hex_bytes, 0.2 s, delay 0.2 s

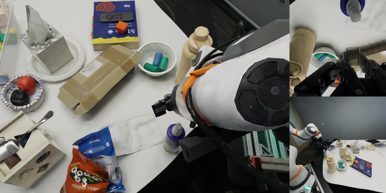R 66 496 243, -18 89 41, -91 1 -41, 24. Camera 727, 0 89 46, 100 0 0

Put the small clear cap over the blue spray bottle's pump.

8737EF77480065C7F5FFF
